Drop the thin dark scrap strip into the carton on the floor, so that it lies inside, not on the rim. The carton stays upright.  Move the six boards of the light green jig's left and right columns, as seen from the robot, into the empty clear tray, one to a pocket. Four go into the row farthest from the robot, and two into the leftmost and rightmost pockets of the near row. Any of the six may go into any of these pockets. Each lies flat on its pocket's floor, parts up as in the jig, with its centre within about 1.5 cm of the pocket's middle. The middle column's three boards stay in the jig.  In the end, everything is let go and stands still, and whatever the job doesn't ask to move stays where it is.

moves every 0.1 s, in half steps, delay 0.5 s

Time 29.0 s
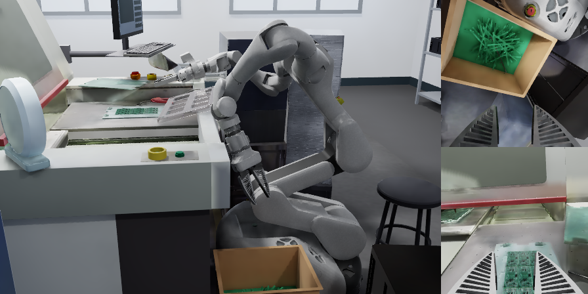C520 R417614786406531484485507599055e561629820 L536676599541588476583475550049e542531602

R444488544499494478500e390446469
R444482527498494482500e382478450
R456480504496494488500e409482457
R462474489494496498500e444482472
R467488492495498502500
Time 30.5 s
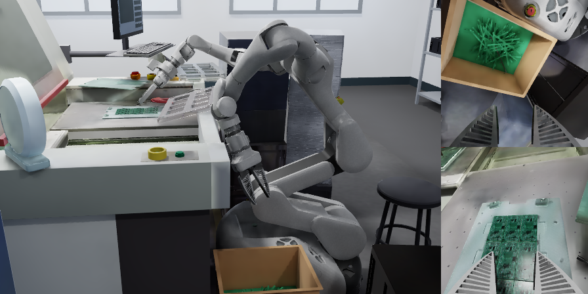C520 R396638793435569468476521595055e525600820 L536676599541588476583475550049e542531602

R497500497
hold
Re499490502
Re497490501
R497492501
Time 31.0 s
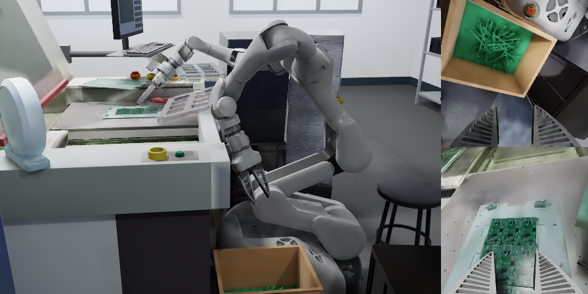C520 R394639793434568468476521595055e524600820 L536676599541588476583475550049e542531602

R498496499
hold
hold
R500510500501500498500
R499518504
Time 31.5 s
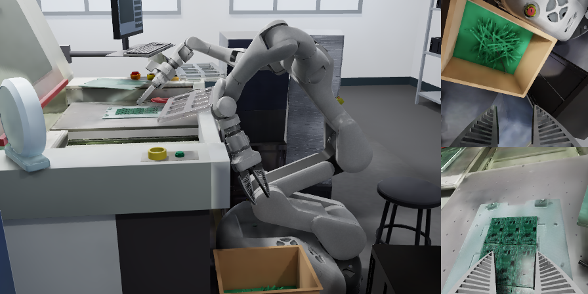C520 R394639793434568468476521595055e524600820 L536676599541588476583475550049e542531602

R499520504501498498500
R501520503501494498500
R502516501
R500510500
R500512500
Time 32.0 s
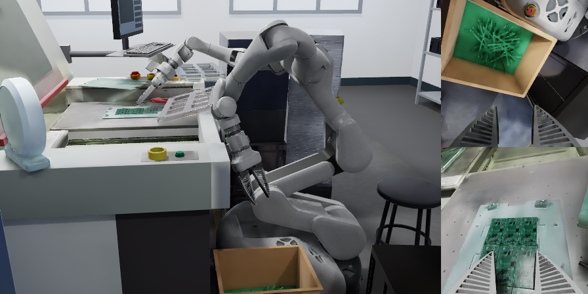C520 R394640793434568468476521595055e524599820 L536676599541588476583475550049e542531602

R502514501
R502510501
R503510499
R503510499
R502508501
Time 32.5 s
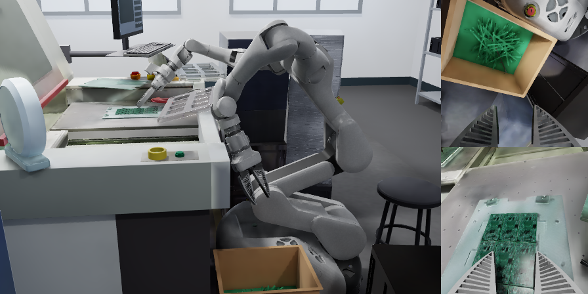C520 R394643793435569466473521594055e524600820 L536676599541588476583475550049e542531602

R502506501500502500487
R502504501500502500487
R503504497498500499494
R503504491
R503504491
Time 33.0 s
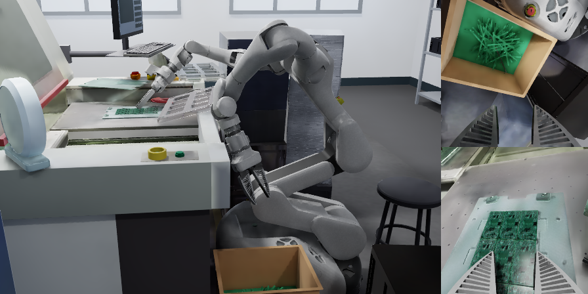C520 R394645792436569466473521594055e525601820 L536676599541588476583475550049e542531602

R503504492
R503496486
R505492479
R505488479502498501500
R506486477506496500500
R505488479510498501500
R505488479511498504500
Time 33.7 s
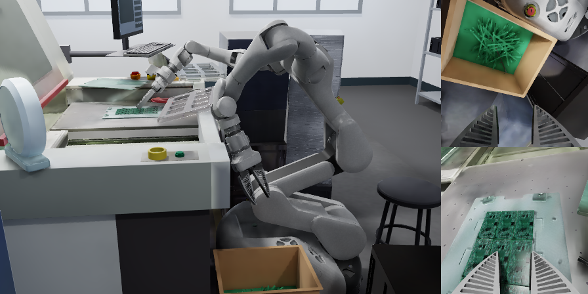C520 R394645794435569468474520595043e525601820 L536676599541588476583475550049e542531602

R505502491514506503514
R496506518516516503515
R494516517513518500508
R492518516511518500500
R492512512508514501500e499506497
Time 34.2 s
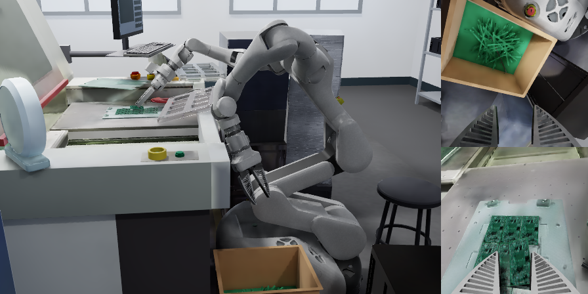C520 R394641790434569471473515595043e525601820 L536676599541588476583475550049e542531602

R492508510506512502500e502502501
R492500516505508504500
R495506513
R497510514
R495506513
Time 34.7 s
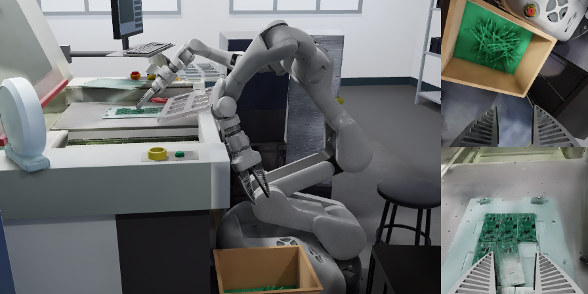C520 R394644790431571485484506599056e525604819 L536676599541588476583475550049e542531602

R496506511
R499506510
R499504510
R499504510
R499504510
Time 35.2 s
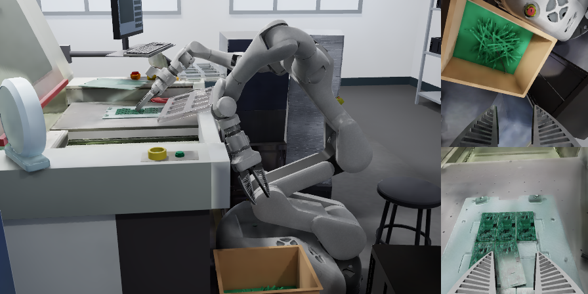C520 R393645791430570488488504599056e525604819 L536676599541588476583475550049e542531602

R499504510
R499504510
R499504510
R499504510
R499504510
R499504510
R499504510
R499504510
R499504510
R499502510503502499485
R499500510503502499485
R499502508500502500484
R500502511498502499495
R501502509496502499494
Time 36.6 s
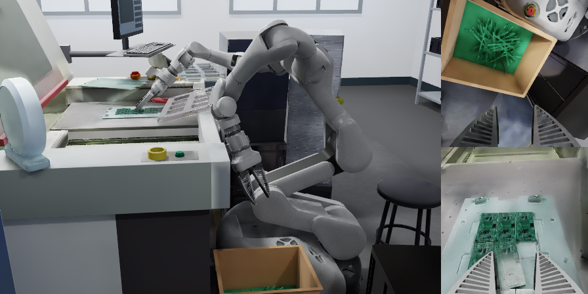C520 R393645791429570488488504599056e526605819 L536676599541588476583475550049e542531602

R500502511494502498500
R501502509496500499484
R502502507500500500485
R502502505500500500487
R502502505501500498487
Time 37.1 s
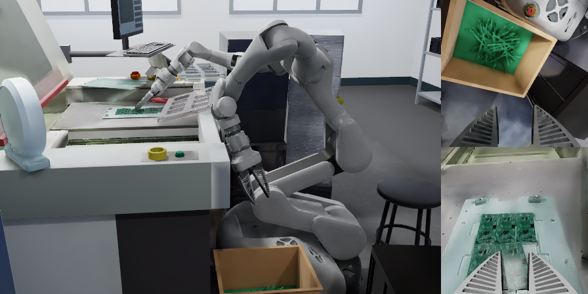C520 R393645791429570488488506599035e525605819 L536676599541588476583475550049e542531602

R502502505501500498487
R501504504
R501504504
R501502504
R501502504
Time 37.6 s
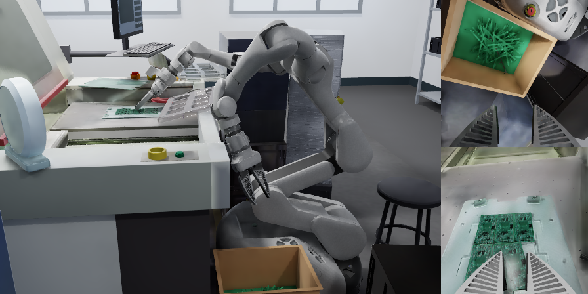C520 R393645792429569486488508599031e526604819 L536676599541588476583475550049e542531602

R501504504
R501502504
R501502503
R501502503
R501502503
R501502503
R501502503
R501502503
R501502503
R505472504507502511490
R507444505513502522490
R532434501510504531490
R554434496502506535490e630456570
R582458502502508530490e634506541
R604474494501506528489e624596504
R620490496502506518489e609612492
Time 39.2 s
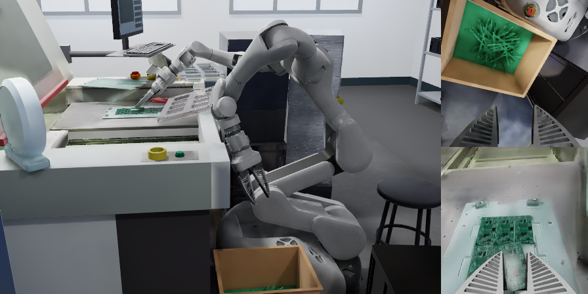C520 R393643792428568487488506599031e527604820 L536676599541588476583475550049e542531602

R631502519500508506489e601600489
R626516534501508496490e586572490
R580532520503504492490e551538495
R560520504501500490490
R566498506501500490490
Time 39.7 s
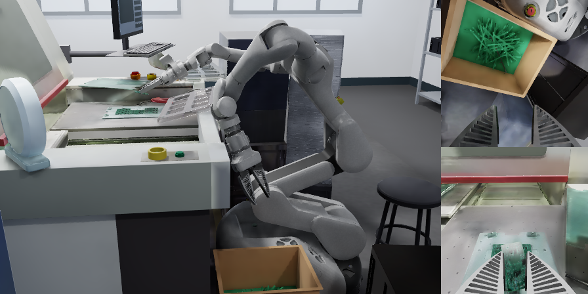C520 R402621788411545491490500599030e548604829 L536676599541588476583475550049e542531602

R573494509502500488490
R549500505501500492490
R546498508503500492490
R563494508503500491490e534470516
R573494511504500489490e544462520
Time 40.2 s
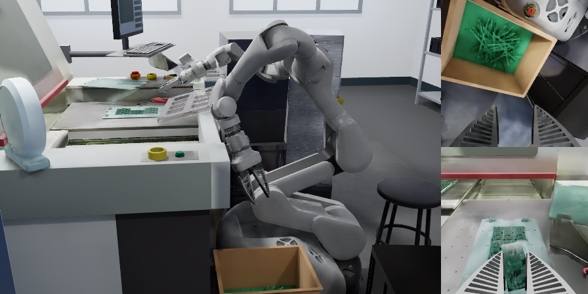C520 R424621793412547494493498600030e562616828 L536676599541588476583475550049e542531602

R552512504502500488490
R549508505503500491490
R563494508503500491490
R573494511504500489490e548462515
R548500509503500492490e546460514
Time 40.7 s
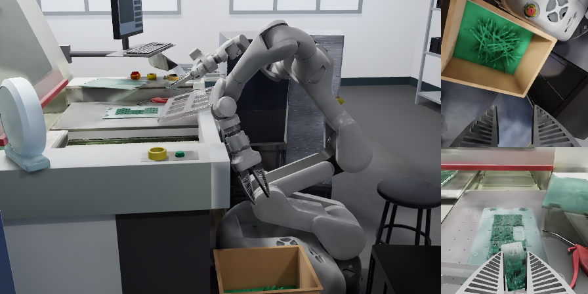C520 R440618795416553495492497600030e568613830 L536676599541588476583475550049e542531602

R553516500500498487490
R561502501500498489490
R556500509503500491490
R546500508503500492490e542462508
R530500504e540460508
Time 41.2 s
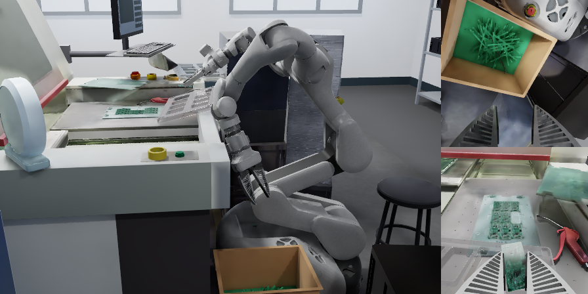C520 R454617798420560497492495600030e575607833 L536676599541588476583475550049e542531602

R528514499501500492490
R525502500500500494490
R523498502
R519498507501502498490e531468502
R516496503e535460504
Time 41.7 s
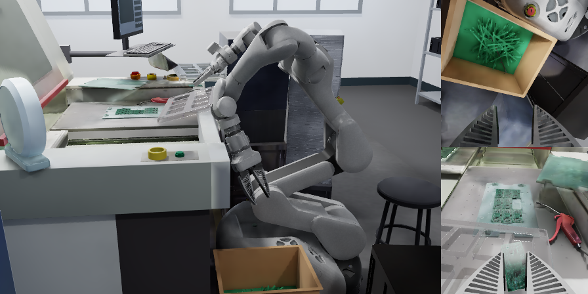C520 R466616798424565496491495599030e584600835 L536676599541588476583475550049e542531602

R515510499500500494490
R513504500
R511498498
R511496498e527468501
R510496497e532460501
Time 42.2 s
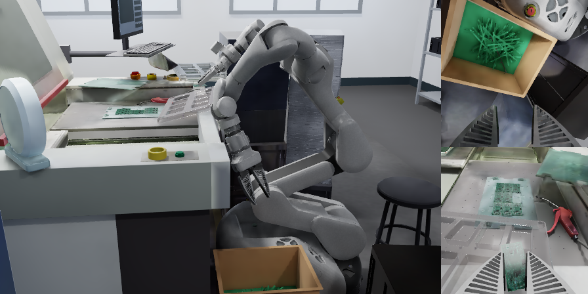C520 R472616799426568497491495599030e590595836 L536676599541588476583475550049e542531602

R507508498
hold
R499496497
R499496497
R499496497
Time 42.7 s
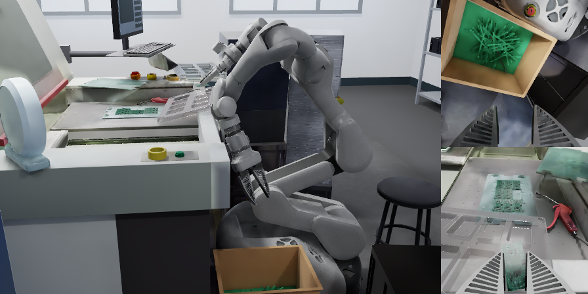C520 R475616799428569497490494599030e594590836 L536676599541588476583475550049e542531602

R498496499
hold
hold
hold
hold
R500504500498512495490
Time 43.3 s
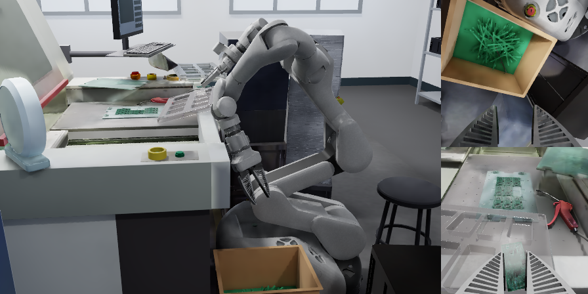C520 R475617799428570497490495599030e597587836 L536676599541588476583475550049e542531602

R499510502497524490490
R502522501496528488490e494432504
R502526501494528487490e492430504
R509538503493528485490
R510536501494526487490
R510528501497516490490e501436496
R515528505501506492490
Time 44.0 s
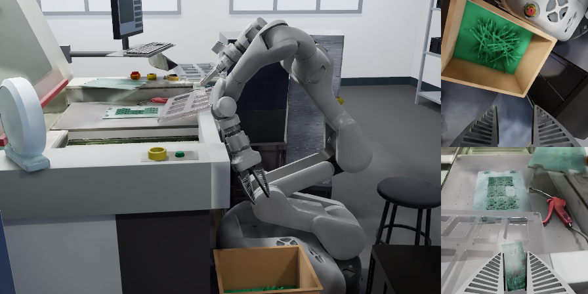C520 R474616800430571503501497600030e595582836 L536676599541588476583475550049e542531602

R512524502
R506516500e515478495
R506514500e517474493
R509516503
R506514502
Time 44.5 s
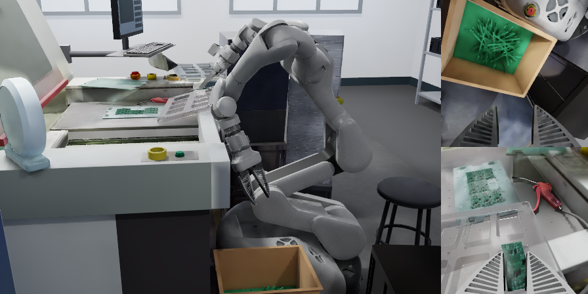C520 R475621800436576513520500598030e595566836 L536676599541588476583475550049e542531602

R504512501
R504508499498502499514
R503504499498502499505
hold
hold
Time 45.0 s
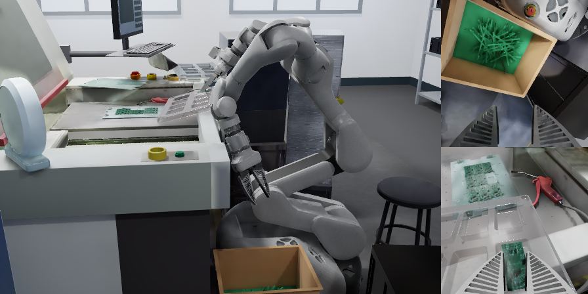C520 R476624800437577513521500598030e597562836 L536676599541588476583475550049e542531602

R502502501
R502502501
hold
hold
hold
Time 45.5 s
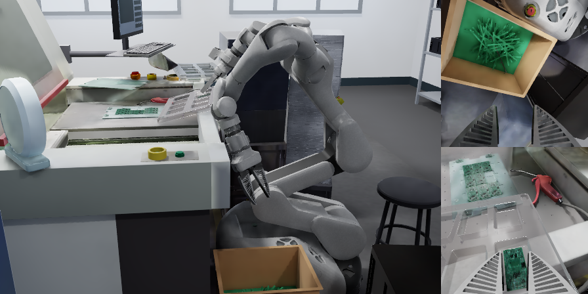C520 R476625800437577513521501598034e598562835 L536676599541588476583475550049e542531602

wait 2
R494474500502498501500
R488446498501498503500
R495452507501490515500
R508470513501480528500e614536471
R513470517501478534500e639572456
R518472521501480534500
R517472517500480536500
R516472516499480538500
R507472515499480538500
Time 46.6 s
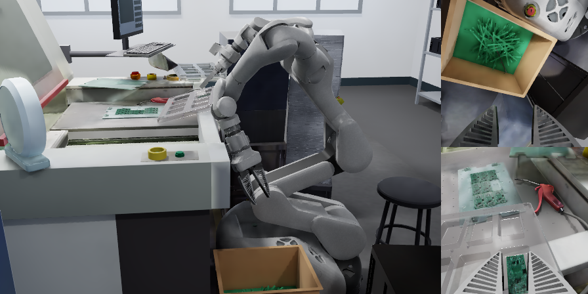C520 R475619800432573509515502599034e602565834 L536676599541588476583475550049e542531602

R504474514497480537500
R483476507498482535500
R463480502498484535500
R443482494500492525500
R433488491499500515500
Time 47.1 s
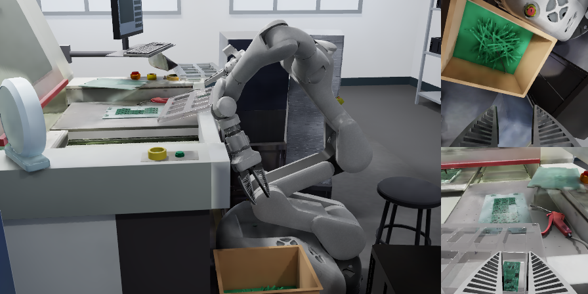C520 R479615803415553494495503600034e628591821 L536676599541588476583475550049e542531602

R427494489501502509500
R453492494
R453492494503502503500
R438500491503506503500
R428500483
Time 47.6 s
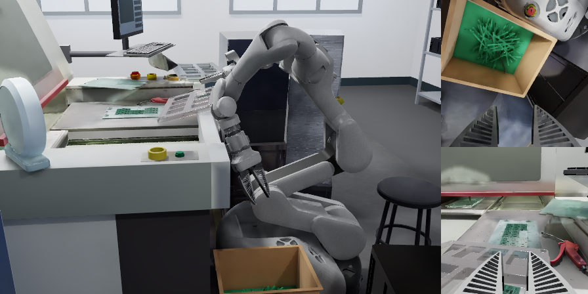C520 R471613803406528480479501598034e625623805 L536676599541588476583475550049e542531602

R450494486501502503500
R448492490501504503500
R436498488499506502500
R429496483501504503500
R449488488
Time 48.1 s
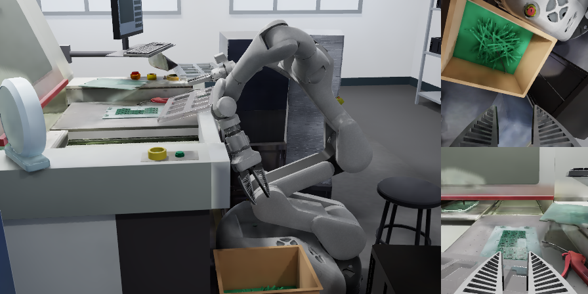C520 R458614801405525482482500598034e614626812 L536676599541588476583475550049e542531602

R448488490501504503500
R434496489501506503500
R427492485501506504500
R448486492
R448486492501504504500
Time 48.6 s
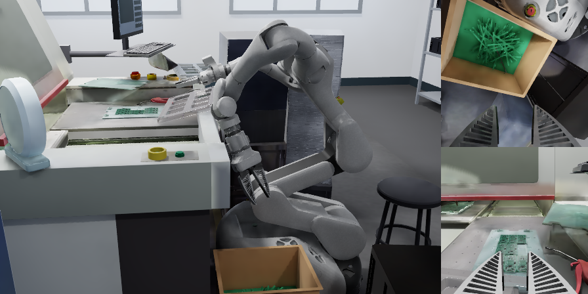C520 R442616796404526486485500599034e598627819 L536676599541588476583475550049e542531602

R434494489
R426488487501506503500
R447482494502506505500
R448480492502504505500
R435492492501506503500
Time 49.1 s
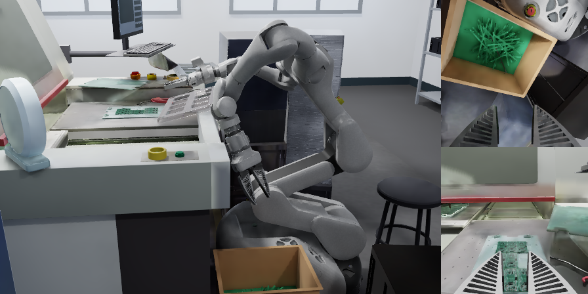C520 R428618793404525489489501599034e584626824 L536676599541588476583475550049e542531602

R425484490501506504500e425482501
R444472495502504507500e446494496
R444468497502504507500
R432484493501506503500
R424476492501508503500
